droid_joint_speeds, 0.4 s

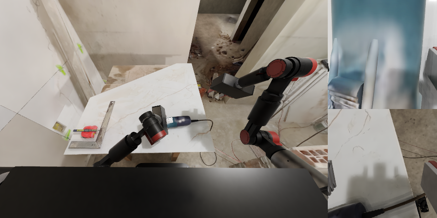R joints 146 -86 -89 -102 13 128 25, 521 -280 202, 49 13 -86, -23 -94 -27, 60. L joints -96 -118 154 -97 22 100 26, 421 -16 50, 40 -25 -88, -92 -15 -37, 69. Torso joints 628. Base. Head 0 56. Camera 110 -2 643, 57 0 -82, 1 -100 1

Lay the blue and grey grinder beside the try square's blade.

[0.00, 0.00, 0.00, 0.00, 0.00, 0.00, 0.00, 0.14, 0.06, -0.04, -0.06, 0.06, 0.06, -0.08, 0.07, 0.00, 0.000, 0.000, 0.000, 0.000, 0.00, 0.00]
